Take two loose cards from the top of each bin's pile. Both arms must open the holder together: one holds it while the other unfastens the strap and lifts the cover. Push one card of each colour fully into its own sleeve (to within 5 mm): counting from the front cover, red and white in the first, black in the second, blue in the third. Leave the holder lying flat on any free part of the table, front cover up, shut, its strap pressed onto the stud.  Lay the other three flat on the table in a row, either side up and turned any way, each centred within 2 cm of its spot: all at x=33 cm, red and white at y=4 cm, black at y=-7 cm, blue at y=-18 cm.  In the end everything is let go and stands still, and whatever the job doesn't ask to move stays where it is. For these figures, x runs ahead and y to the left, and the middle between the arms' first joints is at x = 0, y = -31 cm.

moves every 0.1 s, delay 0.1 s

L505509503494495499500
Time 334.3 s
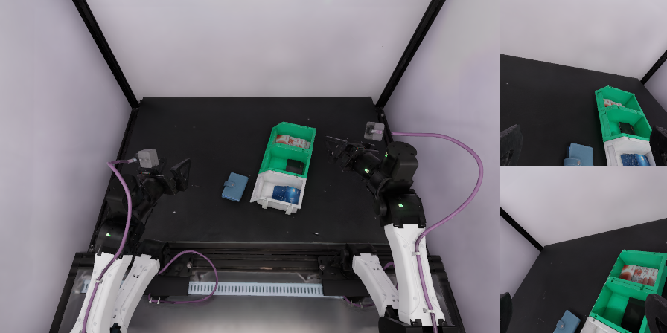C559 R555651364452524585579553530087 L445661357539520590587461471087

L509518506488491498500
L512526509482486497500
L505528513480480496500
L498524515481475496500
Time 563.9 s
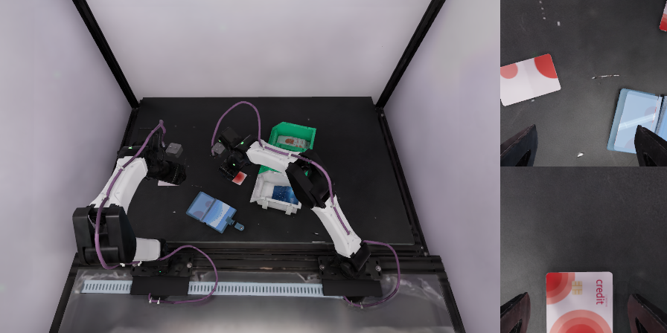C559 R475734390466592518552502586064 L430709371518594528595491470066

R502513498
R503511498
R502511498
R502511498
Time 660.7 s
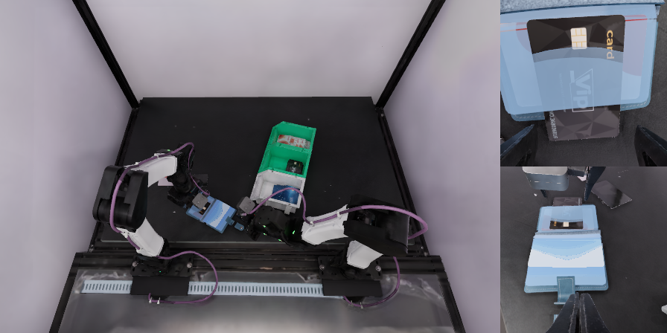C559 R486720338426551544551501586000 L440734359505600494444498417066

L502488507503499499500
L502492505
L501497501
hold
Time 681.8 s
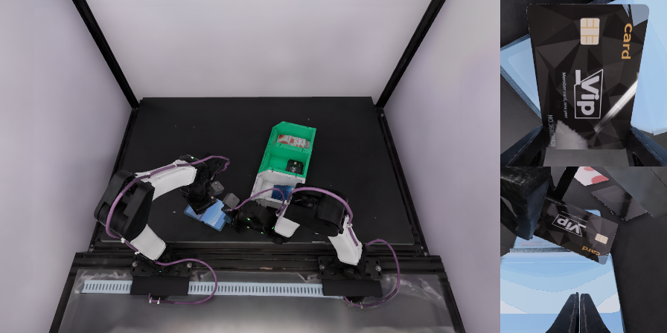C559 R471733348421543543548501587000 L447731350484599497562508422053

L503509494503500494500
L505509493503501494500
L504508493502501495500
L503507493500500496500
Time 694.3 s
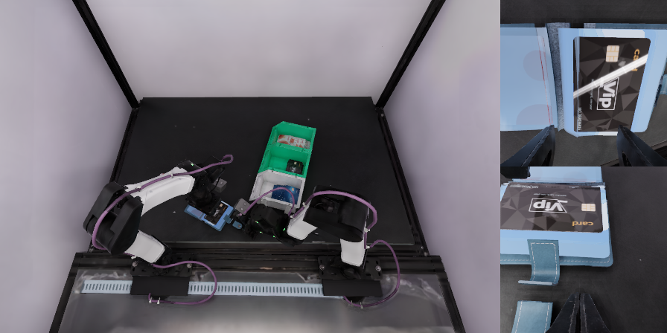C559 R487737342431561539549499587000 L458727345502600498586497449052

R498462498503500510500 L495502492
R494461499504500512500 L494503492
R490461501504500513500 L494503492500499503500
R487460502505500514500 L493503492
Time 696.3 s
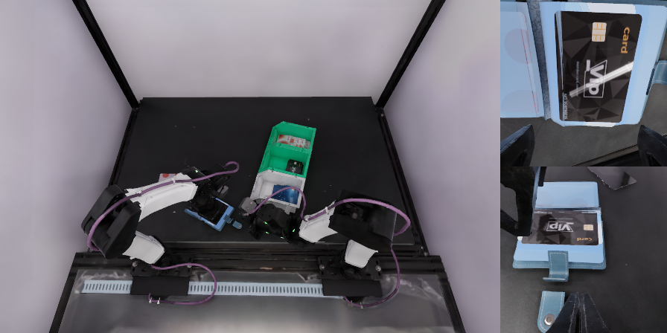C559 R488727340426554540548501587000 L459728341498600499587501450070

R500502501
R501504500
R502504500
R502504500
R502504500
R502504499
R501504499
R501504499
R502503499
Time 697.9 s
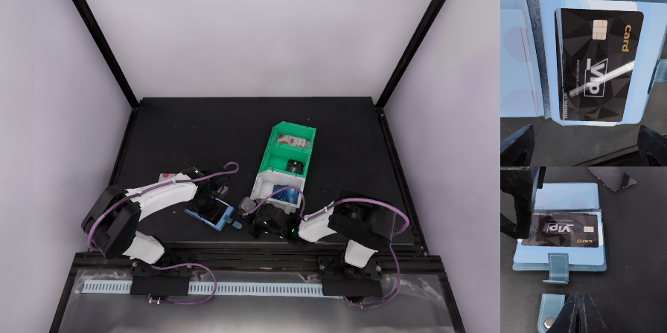C559 R487727340426554540548501587000 L458729339497600498587501450070

L503510505502503499500
L504510507502503499500
L504512506502503499500
L503511505501503499500
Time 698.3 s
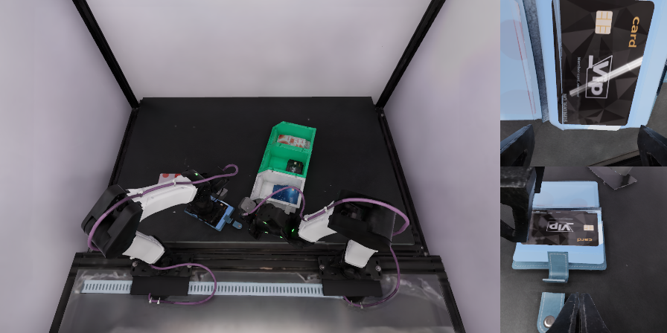C559 R488727340426555540548501587000 L458731339498600499587501450070

L503510505501503499500
L504509506501503499500
L504509506501503499500
L503510505500503499500
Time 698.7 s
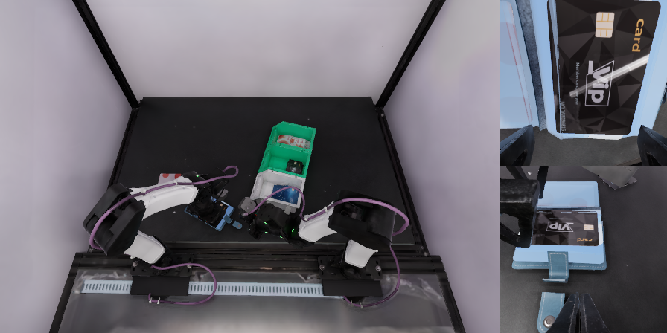C559 R488727340426555540548501587000 L458733340498600499587501450070

L502508504500503499500
L502506504
L502505504
L502505504
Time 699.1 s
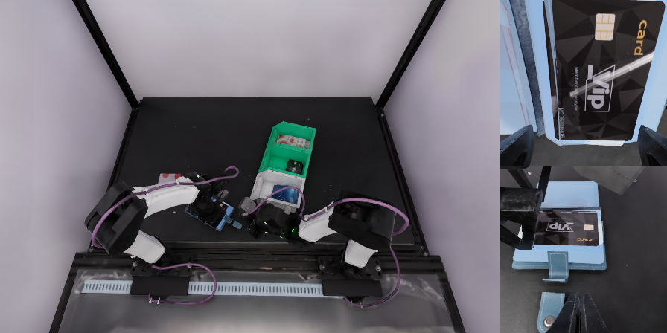C559 R488727340426555540548501587000 L458734340498600499586501449070

L501505504
L501505503
L501504503
L501503502
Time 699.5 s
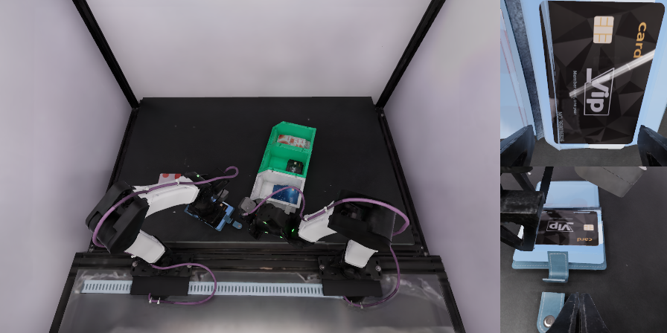C559 R488727340426555540548501587000 L458734340499600498585500448070

L500502502
L500502502
L500502501501500501481
L500502502501500501481
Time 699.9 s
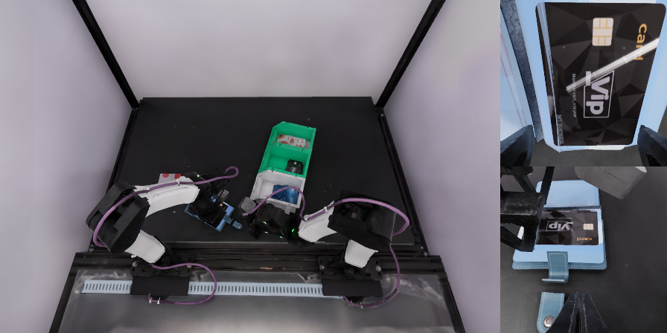C559 R488727340426555540548501587000 L459734340500600498585499448064

L499502502501500502488
L497502502502500503500
L497502502502500503500
L497502502502500503500
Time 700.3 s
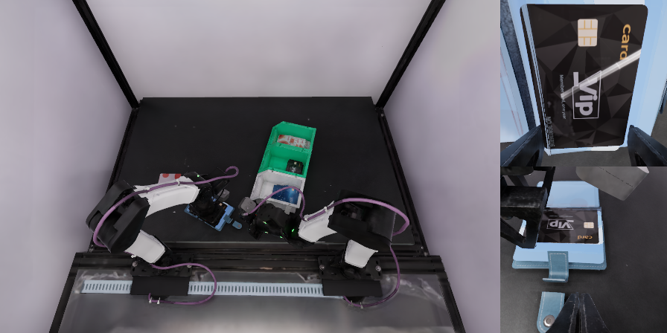C559 R488727340426555540548501587000 L459734340501600497585498448056

L497502502502500503506
L497502502502500503500
L497502502502500503500
L497502502502500503500
L497502502502500503500
L497502502502500503500
L497502502502500503500
L497502503502500503500
L497502502502500503500
L497502502502500503500
L497502502502500503500
L497502502502500503500
L497502502502500503500
L497502502502500503500
L497498503499500497500
L497494503495500492500
L497492503492500486500
L497490502491500483500
L499488501491502481500
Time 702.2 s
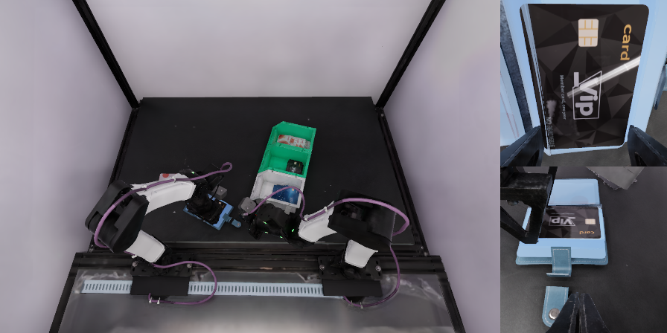C559 R488727340426555540548501587000 L458734341511599491586486451056

L501487499490503479500
R496501502 L501487498489504479500
R492502505500501500500 L502487497489504478500
R487503508 L505487496488505478500
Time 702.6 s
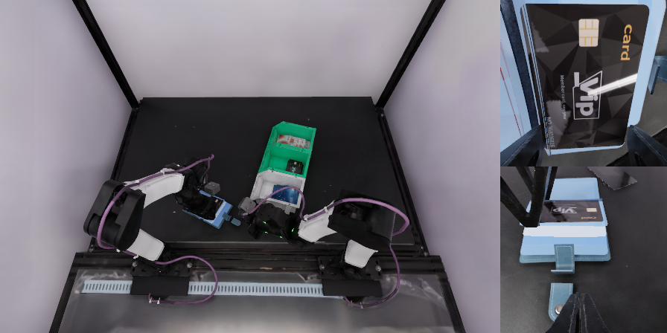C559 R486727341426554540548501587000 L456732343528594483583467454056

R485504509500502499500 L508486494489505479500
R486504509 L510485493490504480500
R492504506 L511485492492504484500
R496505506 L511485494493503485500
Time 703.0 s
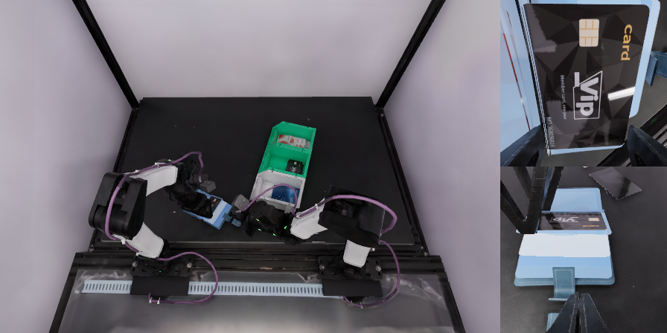C559 R481727343426554540548501587000 L455732342541588474576452456056

R498506504 L510484496493502487500
R495506505 L509484497493501487500
R495506506500503499500 L508484498494501487500
R495506506499503499500 L508485498494501487500
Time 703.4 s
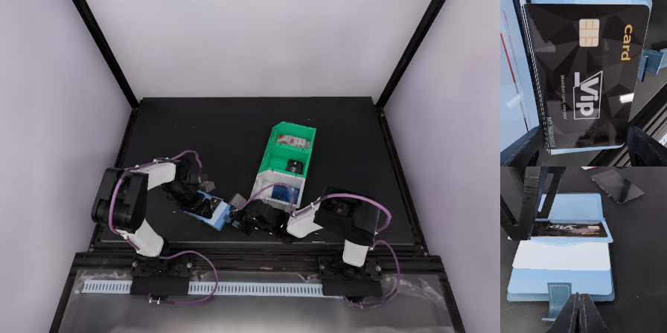C559 R479728344426554540548501587000 L455732342547583470572445458056

R496506506499503499500 L508485498494501488500
R498503506 L508485498495501490500
R500503504 L508486498496500492500
R503504503 L508486498497500493500
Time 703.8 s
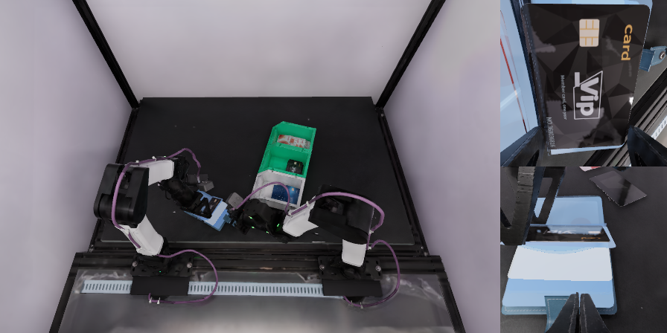C559 R477728345426554541549502587000 L455731342551580467568440459056

R504504502 L508487499497499494500
R504504502 L507487499497499495500
R504504502 L506489500498499496500
R503504502 L504492500499499497500
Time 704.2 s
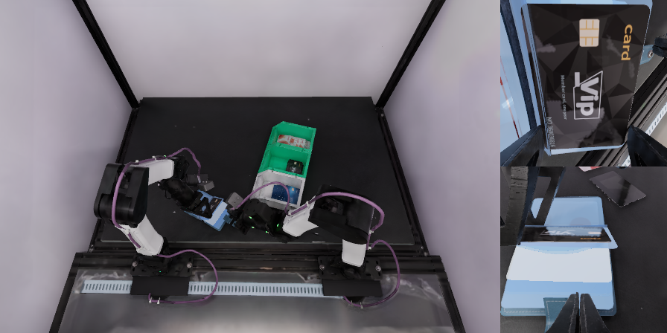C559 R477729345426554541550502587000 L457729341553577466566437460056

R503504502 L503495500
R502503501 L501497500
L500498501
hold
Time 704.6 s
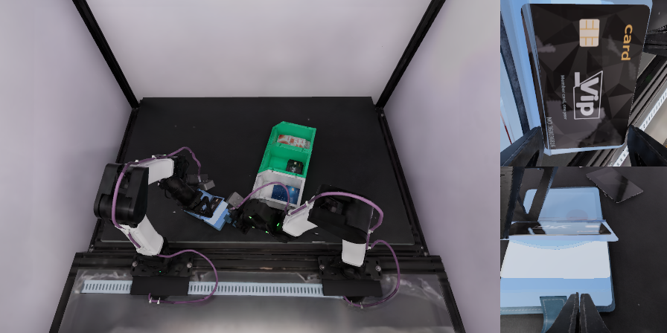C559 R478729346428555542551502586000 L457728341555576465565435461056

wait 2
R493501504
R485501508
R480501512
R478499513
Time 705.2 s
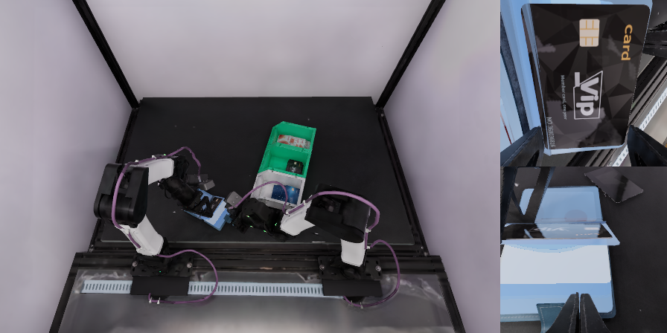C559 R475730348428555542551502586000 L457728341555576465565435461056

R482499510
R485499508
R491500503 L500502501500501500514
R495500501 L500504501
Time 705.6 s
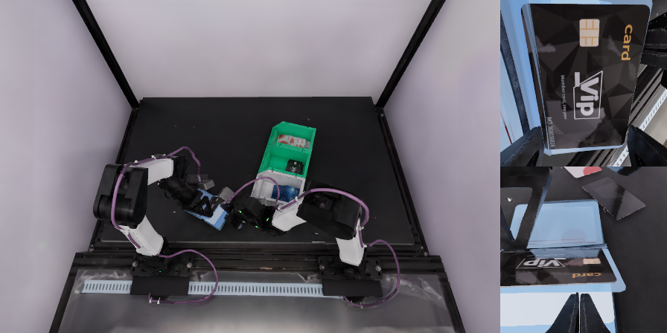C559 R470730351428555543552502585000 L457728341555576465565435461059

R497501499 L500504500500501500514
R497500498 L499504499
R497499499 L500504499
R497498499 L500504499
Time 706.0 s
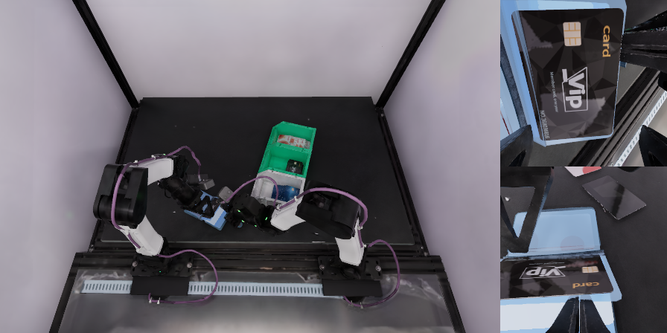C559 R470730351429555543552501585000 L457727342555576466565435460072

R497498499 L500505499
R498499499 L500504499
L499503500
L497501500
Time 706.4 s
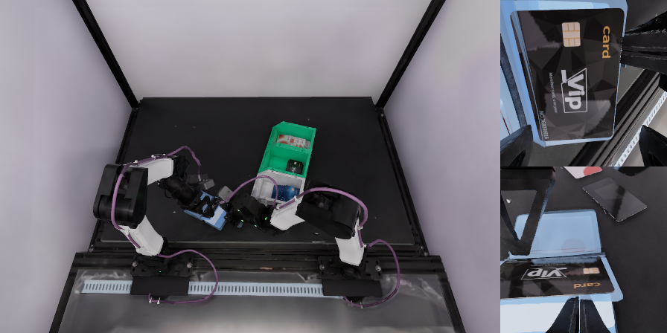C559 R469730351428555542552502586000 L457727342555576466565435460072

R497499501 L492494503
R495498502 L487487507
R492497504 L482481508
R492497504 L480479506497501502500
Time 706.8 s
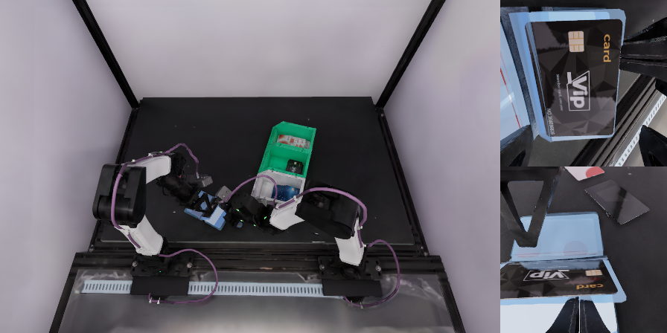C559 R468729352427555542551502586000 L455724346557576469564435459072

R492498504 L471485506499502507500
R493499503 L465490509501502513500
R495500502 L466495507501502514500
R495500502 L464497510502503516500
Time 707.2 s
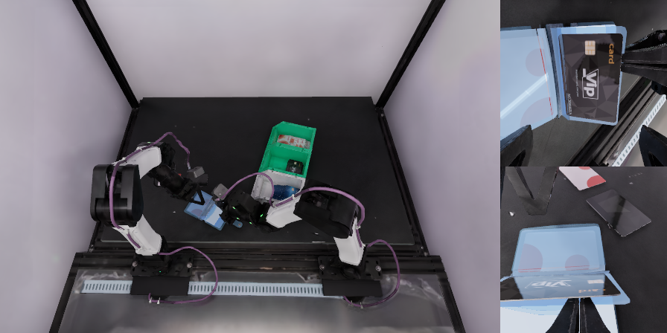C559 R465728353427554542551502586000 L447720352553581473569441457072

R494500502 L461497512503503518500
R494500502 L462498512503502517500
R493499502 L460499514504502518494
R493499502 L459500514504502518494
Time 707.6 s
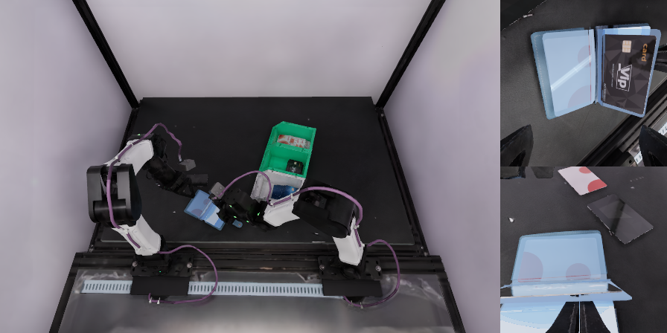C559 R463727354427554542551502586000 L437718358541589480576454453071

R493500502 L461499514503502517500
R491500503 L472501508501502513500
R489501504 L483503500498502509500
R486503506 L491505495497502506500
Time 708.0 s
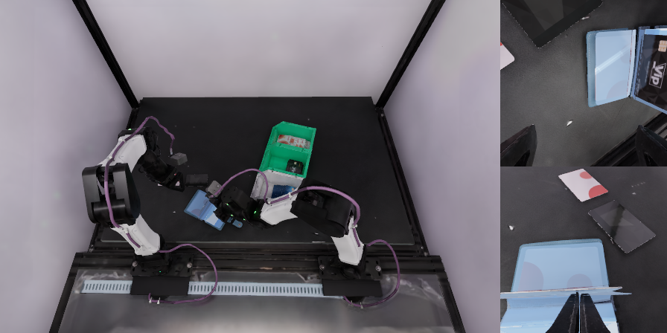C559 R460726355427554542551502586000 L429717363531594485580466451067

R485503507 L494504495496501504500
R487506506 L495504495497501503500
R490506505 L496503495497501503500
R493506504 L496503496497501503500
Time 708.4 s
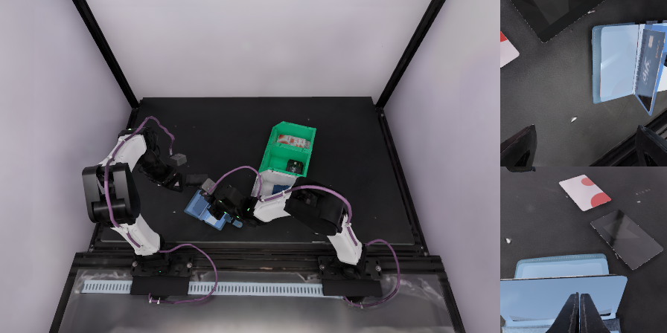C559 R455727358427554542551502586000 L428717362529594484580467450067

R496504503 L498502497
R496504503 L499501498
R495504504
R494504504
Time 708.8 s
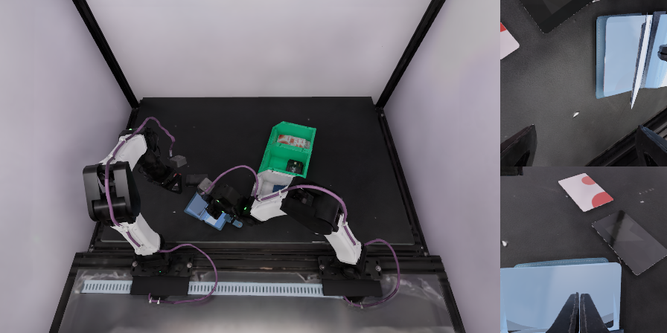C559 R453728359428555542551502586000 L427718361527594481581467451067

R494505504 L501499501
R496503503 L501499501
R498502502
hold
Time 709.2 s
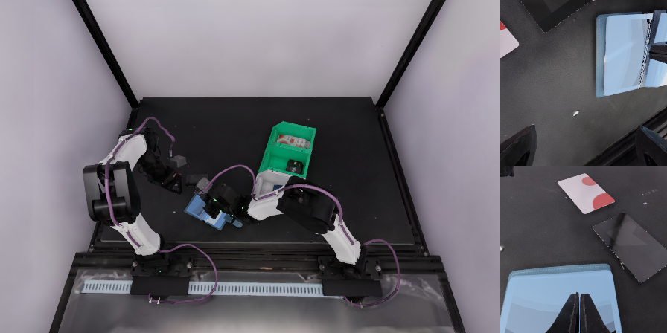C559 R451730360428555542551502586000 L427718361527594481581467451067

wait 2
R506493497
R511486494
R522482484
R532478475500500499500
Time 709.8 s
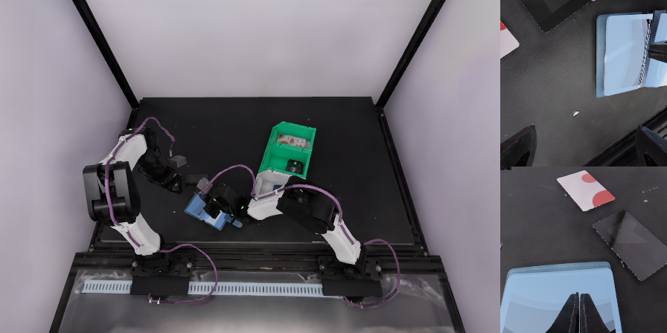C559 R453730359429557541551501586000 L427718361527594481581467451067

R531474475
R530474473
R530479469500501501500
R536486464
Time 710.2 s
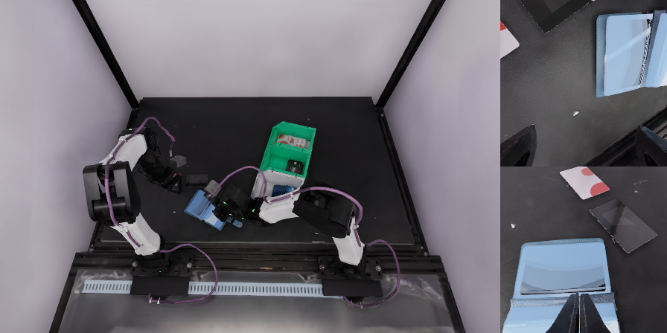C559 R463726352429558540550501587000 L427718361527594481581467451067

R526487473
R526488474500502501500
R528492472
R533496469
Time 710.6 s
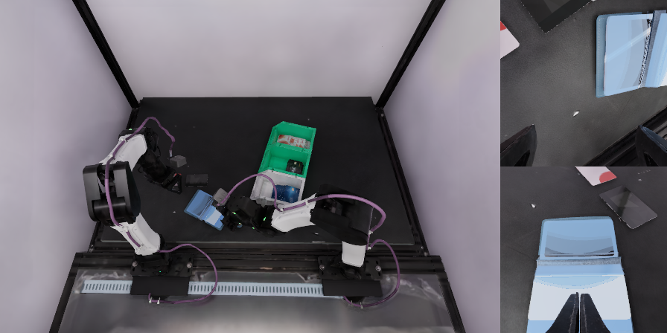C559 R470724344430559540549500587000 L427718361527594481581467451067

R533495465499503501500 L511499501502498500500
R532494467500504501500 L521498502503497500500
R531495471500504501500 L526498502504497500500
R524496481500504501500 L535498501504496499500
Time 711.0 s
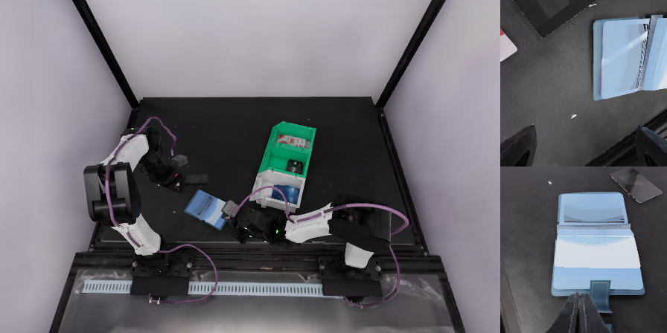C559 R478723332430560538548500588000 L431717362526595484581469449067

R516498493500505501500 L540501499504493499500
R511499500500505501500 L546502499504492500500
R509500499500504501500 L535503499503492499500
R509500498500503501500 L534502501503491499500
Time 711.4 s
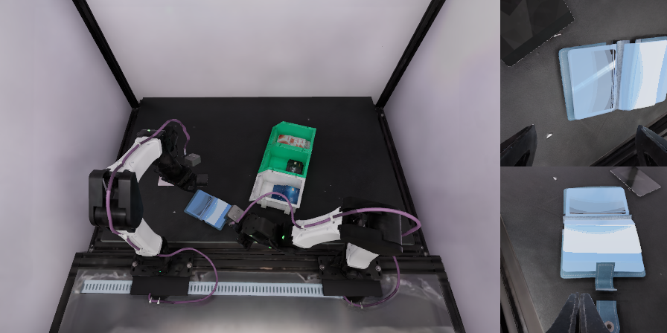C559 R480722331430559539549500587000 L444716362525596488581472448067

R509500498 L536502502503490499500
R507499498 L543502502504490500500
R502495499 L534502501503493500500
R499495500 L532502502504491500500
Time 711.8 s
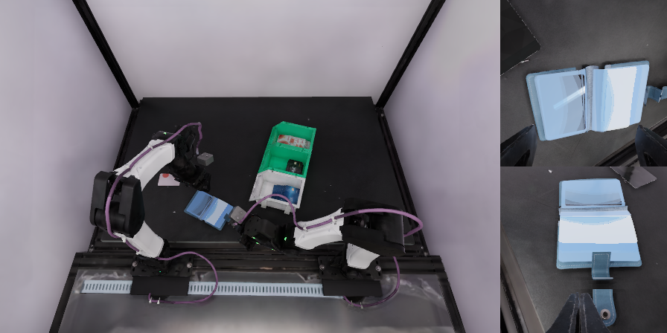C559 R482723330431560541551500586000 L456715362526596492582474450067

R499497500 L532503504504490501500
L541502505506490501500
L533502504505493501500
L531501509506491501500
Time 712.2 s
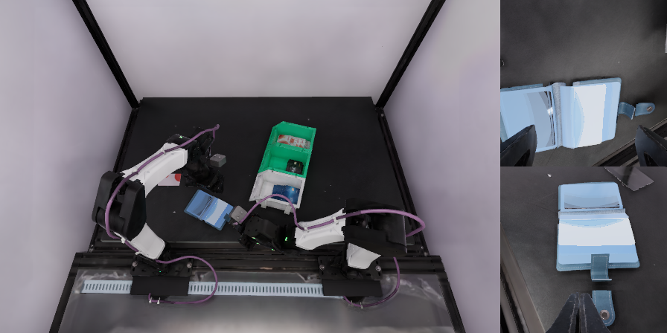C559 R482723330431559541552500586000 L467715359526596495584475453067

L533500512507490502500
L542499514508490502500
L535501512507493501500
L534503513506491501500
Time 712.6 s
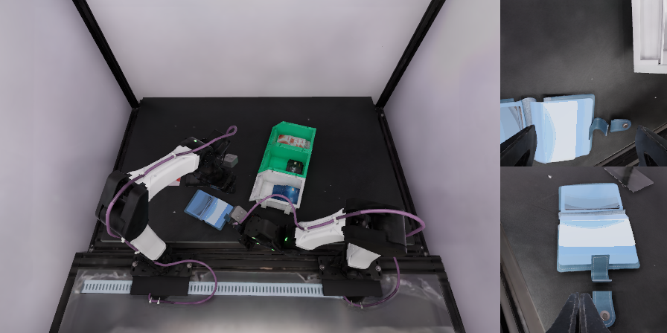C559 R482722330431559541552501586000 L478713359526597500586477455067

L534504514507490502500
L543502515508490502500
L536503512507493501500
L535502513507492501500
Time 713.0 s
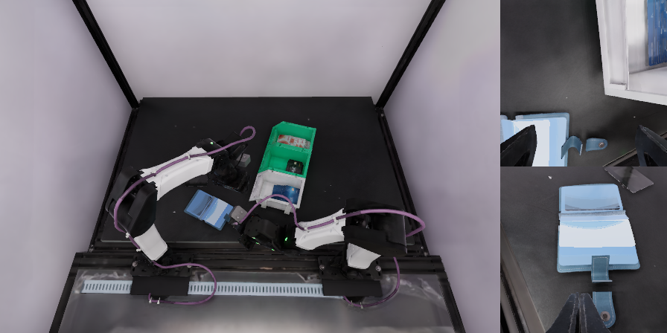C559 R482722330431559541552501586000 L489713360524597505588480457067

L535502514507491501500
L544501515508490501500
L536503511507493501500
L535504510507492501500
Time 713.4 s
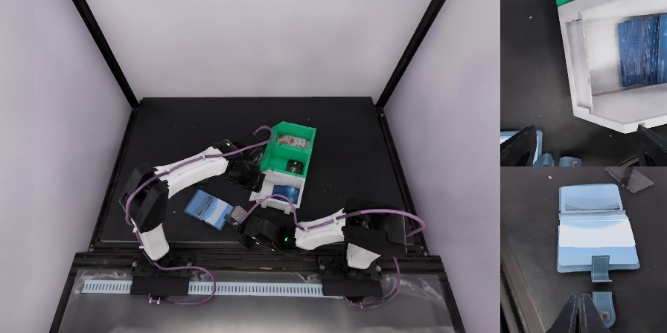C559 R482722330431559541552501586000 L500712361524597510590482460067

L535503512508491502500
L541501514508491501500
L534503510507492502500
L526505507506493502500
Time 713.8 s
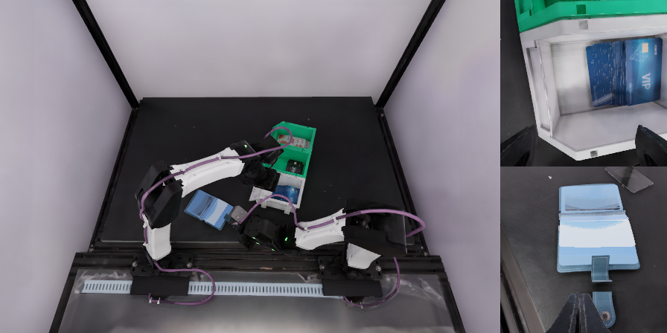C559 R482722330431559541552501586000 L512711362524596516591483463067

L519505508505492503500
L519504509505493503500
L518505508505494503500
L514507506504495503500
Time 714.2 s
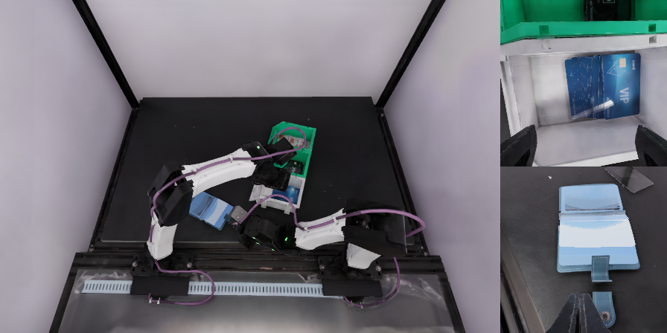C559 R482722330431559541552501586000 L519711363523595519593485466067

L510507506504495503500
L509507507504495502500
L510506507504496502500
L510506506504496502500
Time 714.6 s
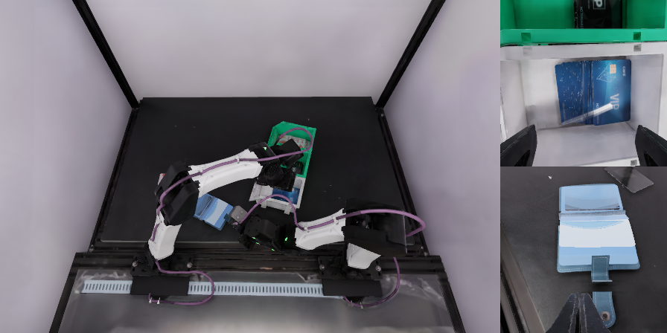C559 R482722330431559541552501586000 L521711363522595521594486468067

L511506506504496502500
L507507506503497502500
L504507506503497502500
L501507506503497502500
